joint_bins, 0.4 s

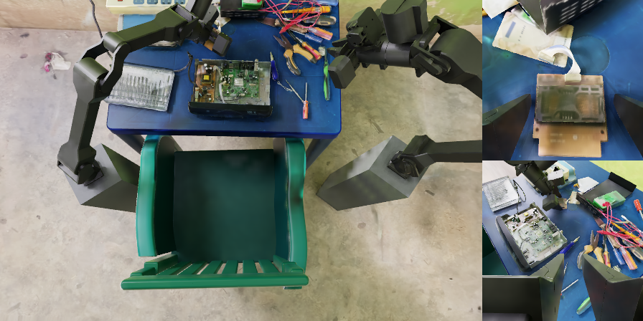R joints -1 70 74 -45 1 0, 228 -209 279, 50 57 -66, 75 -66 1, 17. L joints 19 138 107 -24 -1 -3, 455 97 15, 45 -35 -82, -60 -80 1, 79. Camera -176 10 897, 22 0 -98, -2 -100 -1

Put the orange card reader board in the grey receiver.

128 128 128 128 128 128 50 128 128 130 127 129 129 73
